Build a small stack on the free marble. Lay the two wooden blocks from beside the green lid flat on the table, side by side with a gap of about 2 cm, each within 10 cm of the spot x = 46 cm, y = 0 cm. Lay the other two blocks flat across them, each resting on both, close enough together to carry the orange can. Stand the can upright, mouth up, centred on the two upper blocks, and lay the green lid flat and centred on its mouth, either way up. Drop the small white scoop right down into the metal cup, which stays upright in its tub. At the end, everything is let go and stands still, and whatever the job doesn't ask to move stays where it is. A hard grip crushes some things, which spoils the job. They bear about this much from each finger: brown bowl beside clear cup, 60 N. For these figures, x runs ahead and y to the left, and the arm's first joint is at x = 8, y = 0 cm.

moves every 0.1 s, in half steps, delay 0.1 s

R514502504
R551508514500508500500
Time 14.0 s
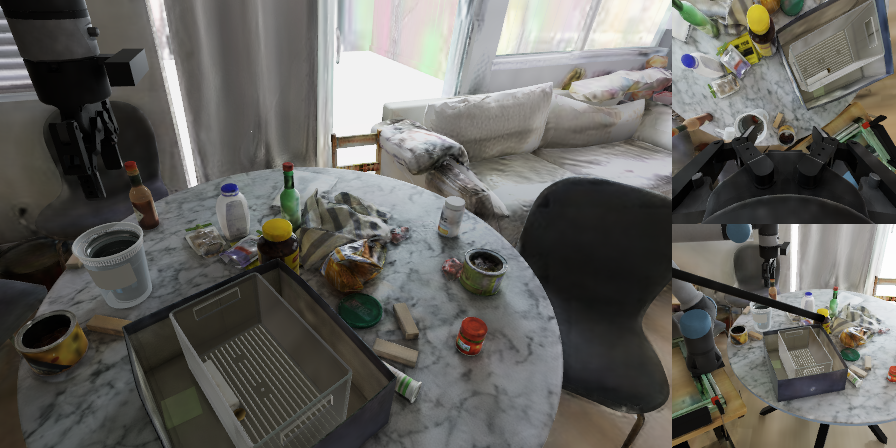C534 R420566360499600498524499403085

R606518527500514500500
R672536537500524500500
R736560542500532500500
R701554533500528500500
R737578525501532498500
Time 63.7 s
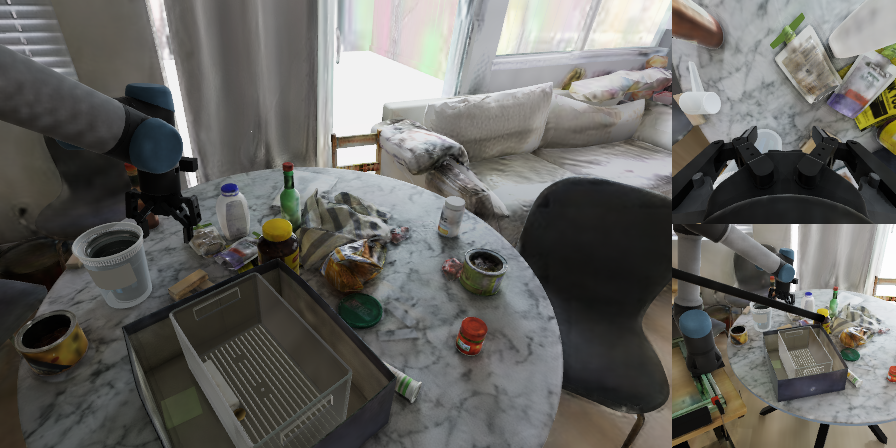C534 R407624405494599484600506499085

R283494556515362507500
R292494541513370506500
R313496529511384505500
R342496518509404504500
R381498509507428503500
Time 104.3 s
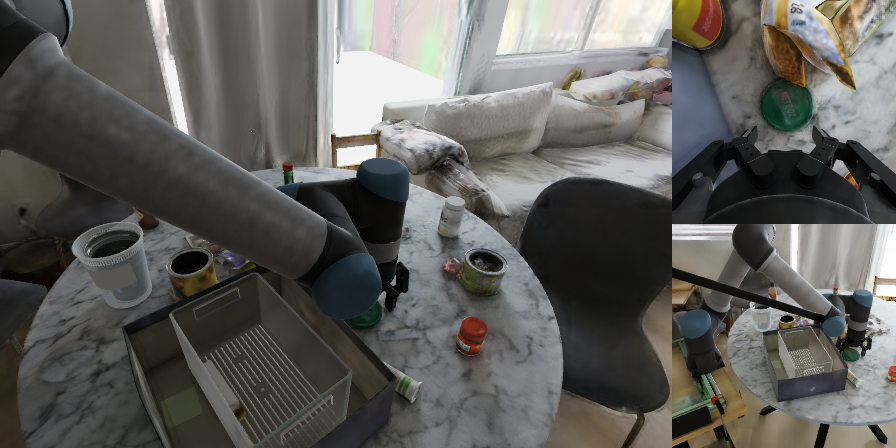C534 R515638366499600500591501542085

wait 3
R502508501
R504518500
R505528498
R503536497
R501530503
R497524507
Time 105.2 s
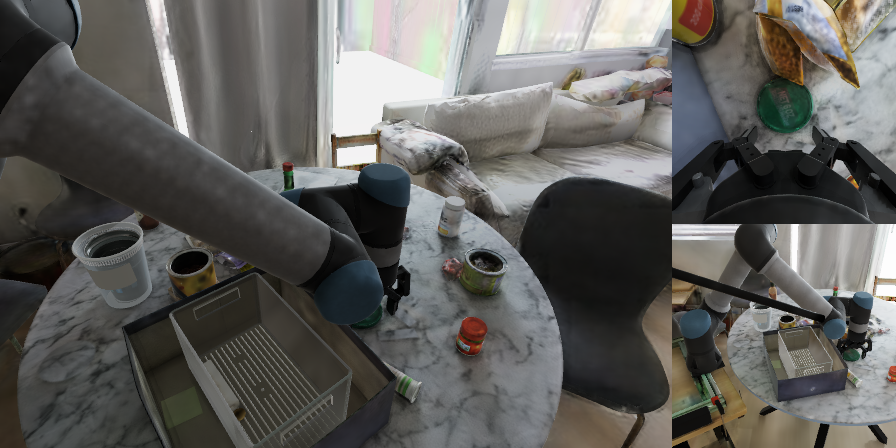C534 R517640366500600500591500542085

R492516514
R487510518
R486508516
R488506512
R492504507
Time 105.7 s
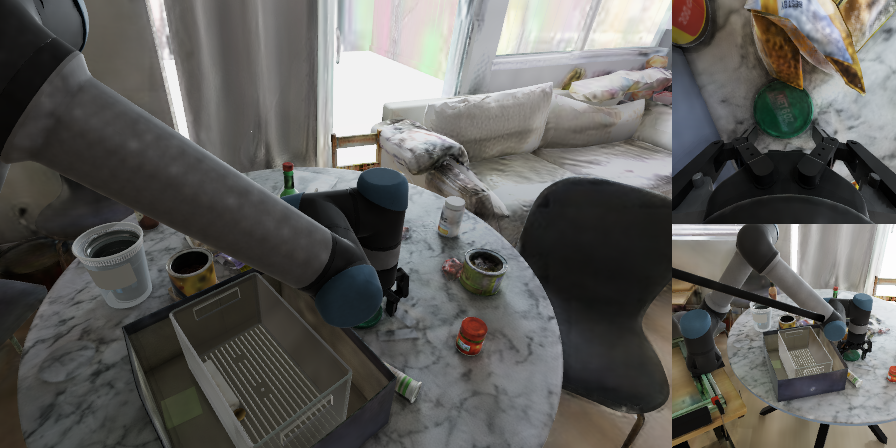C534 R516642367500600500591500542085

R491502505
R492502503
R492500503
R495500502500500500482
R496498500500500500482
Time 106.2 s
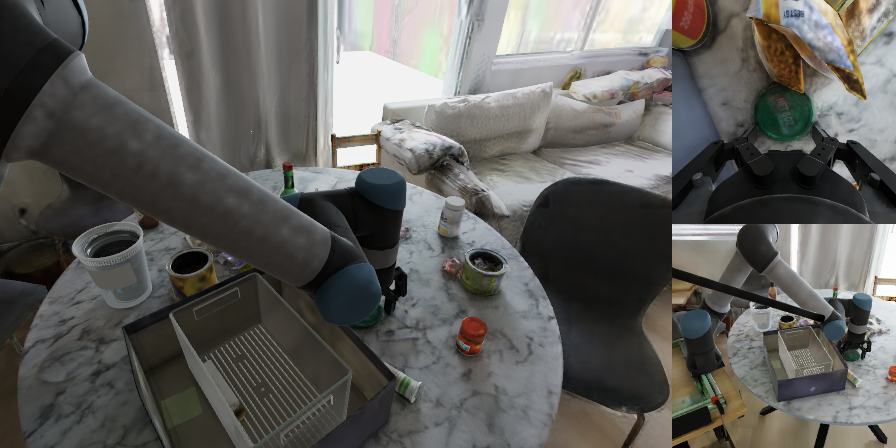C534 R516643368500600500591500542085

R498498499500500500482
hold
R500496500500500500489
R500496500500500500492
R500496500500500500492
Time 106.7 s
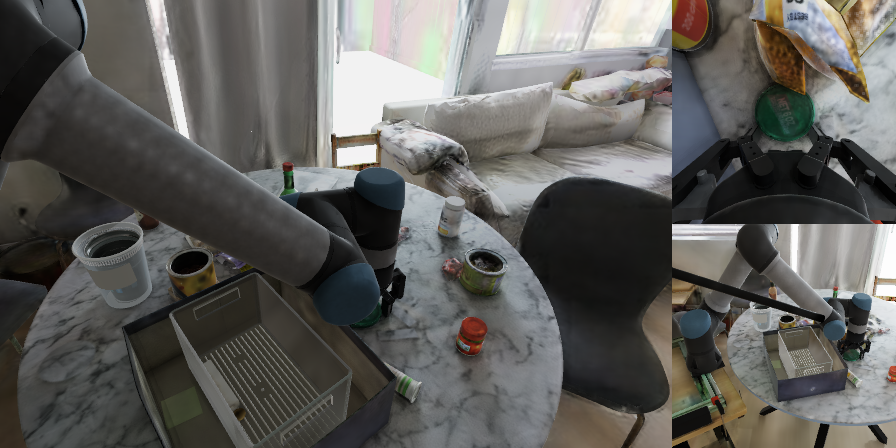C534 R515643368500600500591500542075

R500496500500500500492
R500496500
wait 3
R499490493
R496482485
R493474477
R491468472
R490466469
R491472472
